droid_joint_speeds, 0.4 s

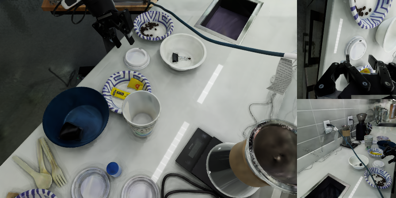R joints 33 3 -17 -143 72 158 -29, 507 166 64, 30 46 -84, 26 81 53, 55. Camera 959 240 540, -46 1 -89, 1 100 0

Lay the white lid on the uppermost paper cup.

[0.09, -0.01, 0.06, -0.07, -0.67, 0.26, 0.25, 0.00]
